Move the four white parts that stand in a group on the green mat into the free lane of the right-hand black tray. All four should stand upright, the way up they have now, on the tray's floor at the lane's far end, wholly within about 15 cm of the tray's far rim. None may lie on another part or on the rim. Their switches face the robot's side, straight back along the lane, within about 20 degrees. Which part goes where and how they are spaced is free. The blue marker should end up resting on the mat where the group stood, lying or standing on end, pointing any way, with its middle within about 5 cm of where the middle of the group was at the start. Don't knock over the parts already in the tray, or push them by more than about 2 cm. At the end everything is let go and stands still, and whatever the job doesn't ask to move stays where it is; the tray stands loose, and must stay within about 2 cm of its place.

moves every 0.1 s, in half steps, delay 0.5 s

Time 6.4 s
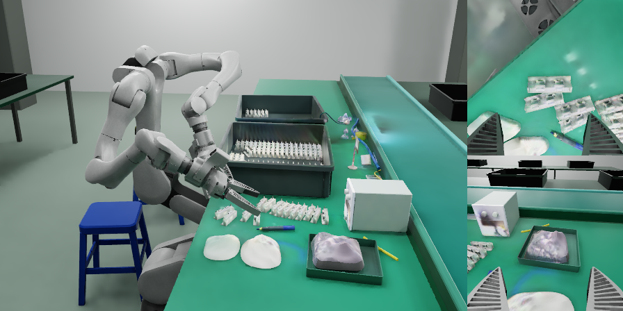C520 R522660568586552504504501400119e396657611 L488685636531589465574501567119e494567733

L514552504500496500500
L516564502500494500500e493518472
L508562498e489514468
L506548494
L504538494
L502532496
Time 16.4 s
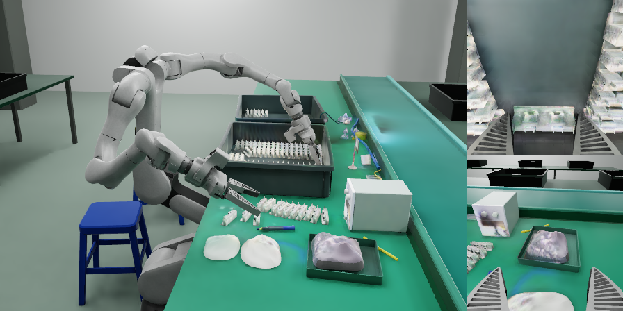C520 R522660568586551504504501400119e395657611 L602700759545589492517500599091e496576776

L500500496500500500514
L500500496500500500512
L500500496500500500507
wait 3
L498484498
L496468498
L492442500498498500519
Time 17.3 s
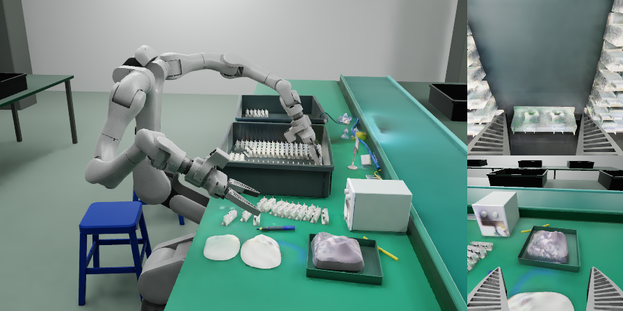C520 R522660568586551504504501400119e395657611 L602700759545589492517500599101e496575776

L490426500498498500519
L477410483498500500511
L463404467
L444418434498504500500
L429438412
L423454396498506498500
L423460394498508498500
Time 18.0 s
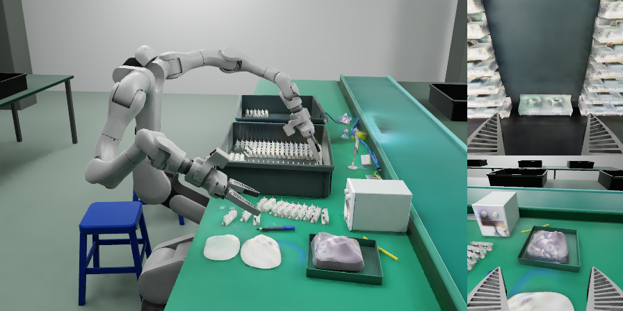C520 R522660568586551504504501400119e395657611 L600689758545589492517500599118e493568780

L421464392498508500500
L421466392500508502500e496492502
L419470392500508500500e502496494
L411486393500508502500
L413482391500510502500
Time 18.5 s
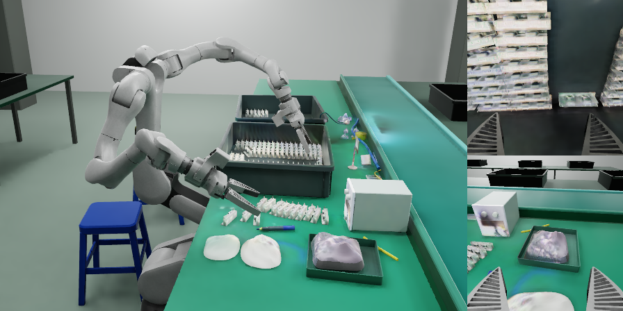C520 R522660568586551504504501400119e395657611 L583674739544589491520500598119e487557788

L417478388500510502500
L415482391500510502500
L415484389500512500500
L413488391500512500500
L409492391500510502500
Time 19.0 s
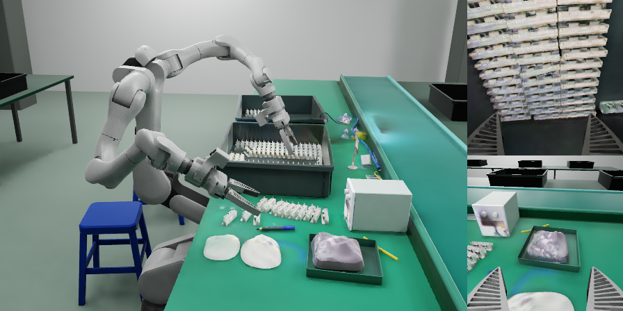C520 R522660568586551504504501400119e395657611 L563667713543590488526500597119e486554787

L407498391500510502500
L409500391500510502500e501472404
L407502391500510504500e491466392
L413496391502512500500
L413502391500510500500
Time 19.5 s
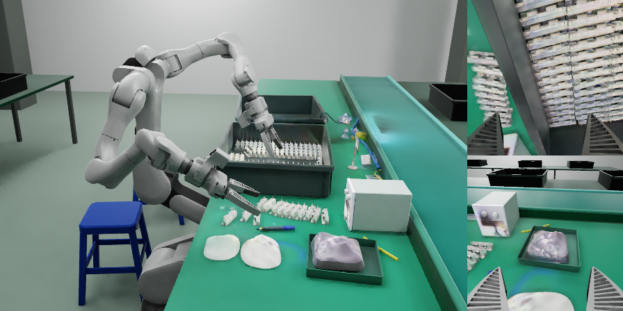C520 R522660568586551504504501400119e395657611 L542663686541590485534500594119e490550773

L411512393500508500500
L415532403502508502500e464490383
L419548408502508502500e454494381
L440552422500506498500
L446564436
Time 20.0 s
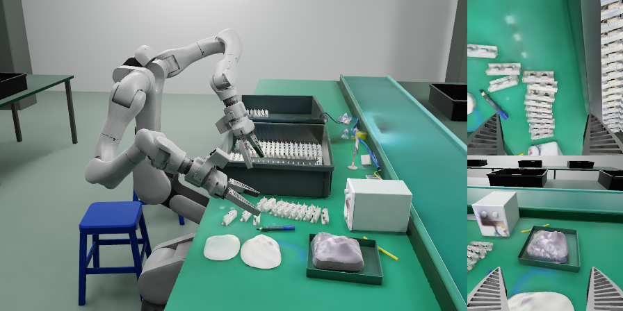C520 R522660568586551504504501400119e395657611 L519663659538590482541501591119e489546750

L457570453500504502500
L467566461
L477558471e485534456
L481552475e487534464
L487538482
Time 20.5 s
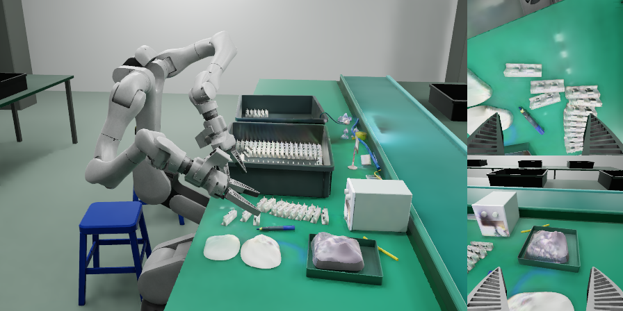C520 R522660568586551504504501400119e395657611 L501673637537591480546501589119e483548725

L492530488
L498516492
L500504494
L502500496
L504498496
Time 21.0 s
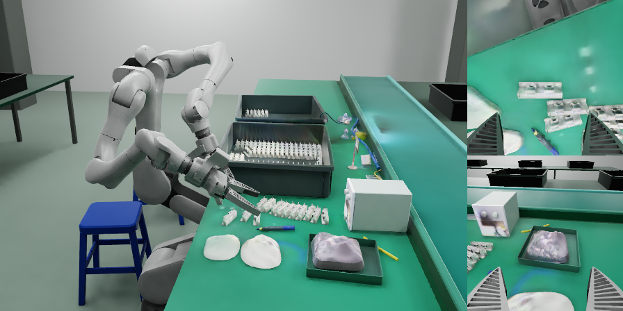C520 R522660568586551504504501400119e395657611 L494687629536591480547501588119e480557714

L504498496
L502500496
hold
hold
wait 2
L508512496
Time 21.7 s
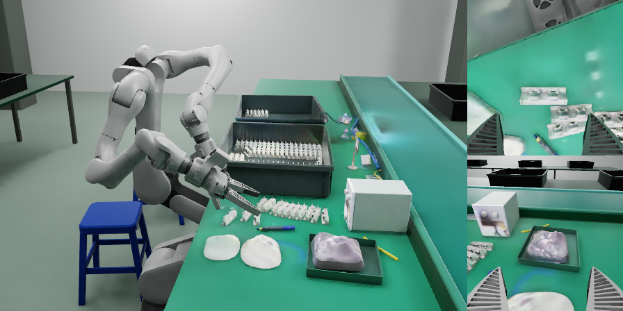C520 R522660568586551504504501400119e395657611 L493690628536591480547501588119e480560712

L512524494
L508540494
L504548494
L498546496e512552498
L494540498e514552502
L492538504
L498530504
L498518500500500500495
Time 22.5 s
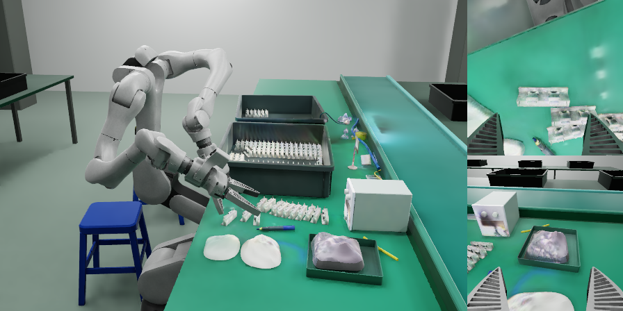C520 R522660568586551504504501400119e395657611 L496696627536591480547501588119e480564710

L496512500500500500495e510528506
L498506500500498500492e510524508
L496506504500498502492
L500500500500500500492
L500498500500500500492
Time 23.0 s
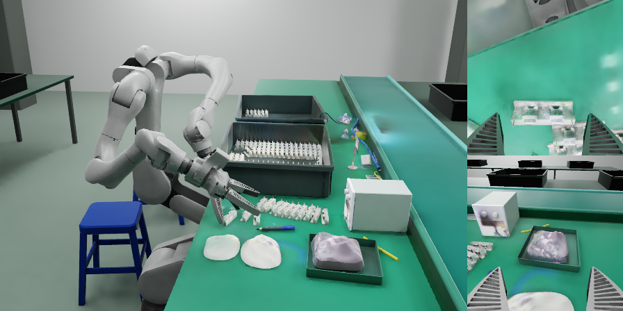C520 R522660568586551504504501400119e395657611 L496705627536591480547501588118e481573709

L500498500500500500492
L500498500500500500492
L500498500500500500492
L500500500500500500492
L500500500500500500492
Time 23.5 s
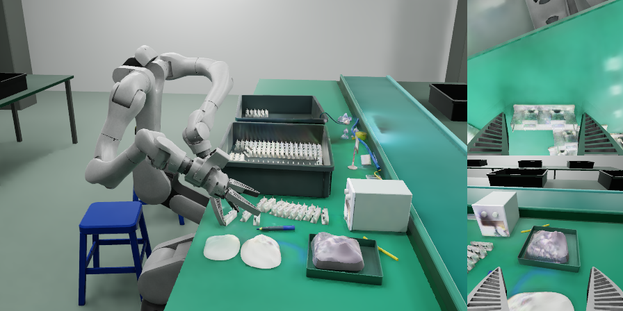C520 R522660568586551504504501400119e395657611 L496706627536591480547501588103e482576710

L500500500500500500495
L500500500500500500495
L500492500500500500506
L500486500
L500476502
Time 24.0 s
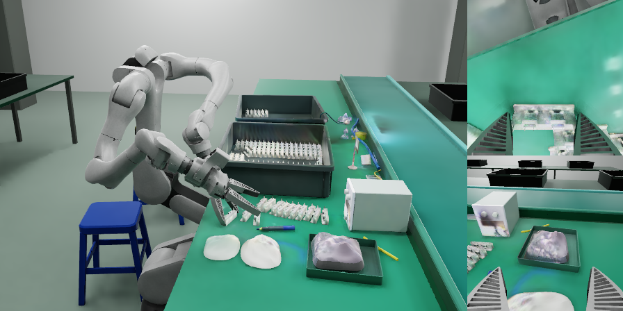C520 R522660568586551504504501400119e395657611 L496706627537591480547501588092e482576710

L500470504
L500470504
L500472504
L500486504
L500498506
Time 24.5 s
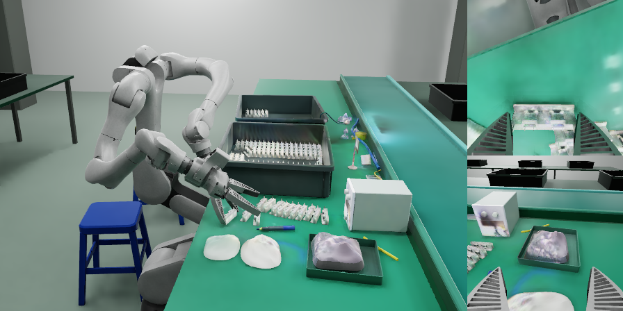C520 R522660568586551504504501400119e395657611 L496704626537591479547501588092e483575711

L498502506
L498502504
L498502504
L496502504
hold
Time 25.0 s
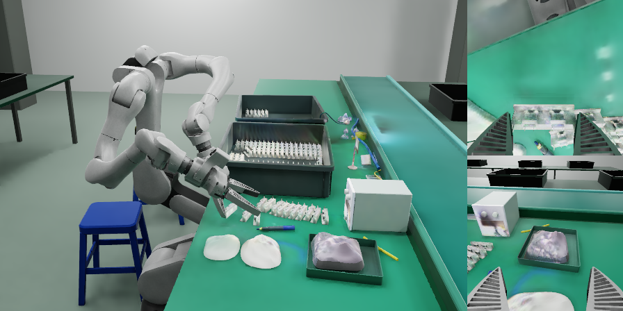C520 R522660568586551504504501400119e395657611 L496698626537590479548501588092e483571712

hold
hold
hold
L504486506
L508470512
L517446518
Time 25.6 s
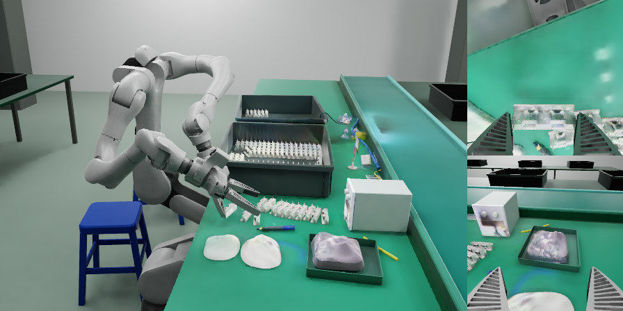C520 R522660568586551504504501400119e395657611 L496698627537591479547501588092e483570713

L523430523500498500500
L533412537500496500500
L541400547500494500500e500410554
L556396564500494498500e494398568
L570392572498494496500
L581412588498492498500
L587432599500490498500e491432594
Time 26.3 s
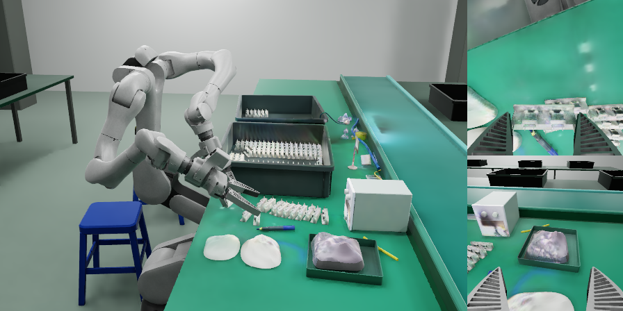C520 R522660568586551504504501400119e395657611 L498686631536591480547501588092e485562719

L589460609500490500500e487444590
L591468609498490498500
L591484611498490498500
L591490609498490498500
L589496611498488498500
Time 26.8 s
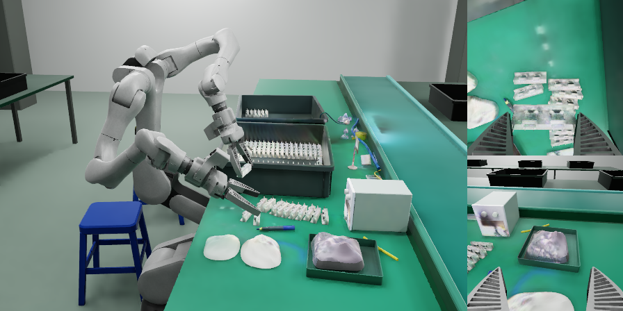C520 R522660568586551504504501400119e395657611 L512665649537591483542501591092e486544738

L589498613498488498500
L587504611498490500500
L591504613498490498500
L592508615498490498500
L589510613500490500500
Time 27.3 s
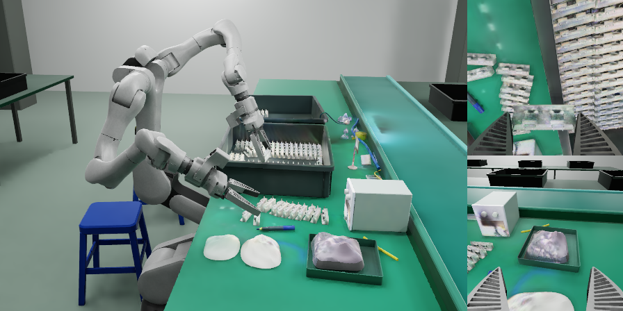C520 R522660568586551504504501400119e395657611 L534661678538591486533500594092e485538760

L588514615500490500500
L586520615500490498500e501536546
L584526618500490500500e505540540
L582532618498490500500
L582532620500492500500
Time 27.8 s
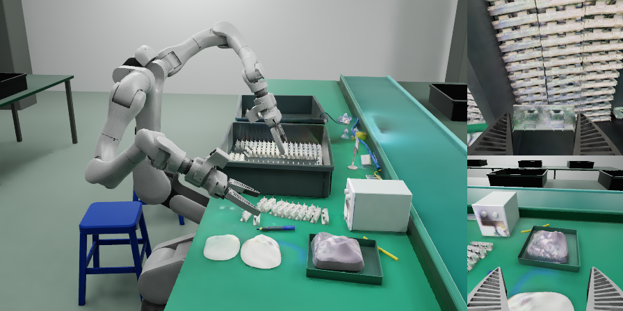C520 R522660568586551504504501400119e395657611 L555663706540591489525501597092e484541777

L578534622502494502500
L573540612
L567550600502496500500
L548570573
L534586551
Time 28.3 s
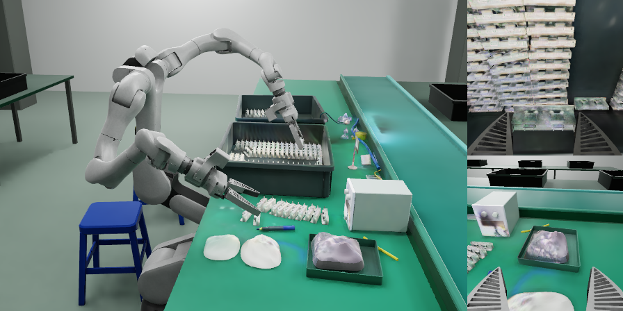C520 R522660568586551504504501400119e395657611 L577668734541591492518501598092e485549785

L517588526
L508584512
L504572504
L504560506
L504544504
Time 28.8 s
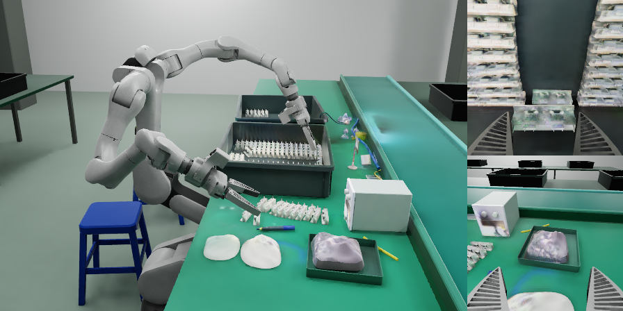C520 R522660568586551504504501400119e395657611 L594679757542591493514501599092e490558782

L502532504
L502520504
L502514504
L502508504
L500504506
